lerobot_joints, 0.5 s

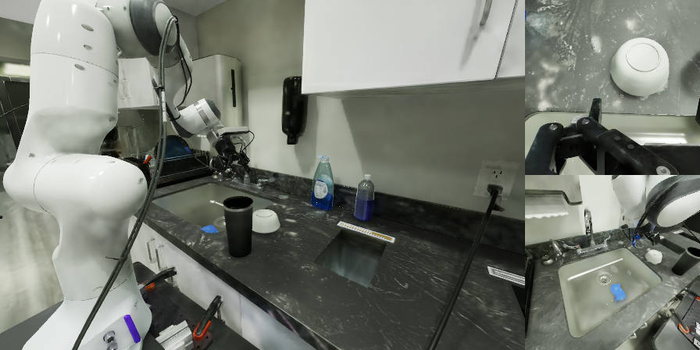R joints 15 13 9 -113 -39 100 -46, 519 65 171, -5 -67 -74, -100 7 0, 88. Camera -101 -460 400, 79 54 -27, 56 -83 -1
{"j1.pos": 15.0, "j2.pos": 13.2, "j3.pos": 9.3, "j4.pos": -113.4, "j5.pos": -38.8, "j6.pos": 99.9, "j7.pos": -45.9, "grip.pos": 100}

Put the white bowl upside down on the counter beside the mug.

{"j1.pos": 14.8, "j2.pos": 13.8, "j3.pos": 9.5, "j4.pos": -112.4, "j5.pos": -38.6, "j6.pos": 99.7, "j7.pos": -46.2, "grip.pos": 100}
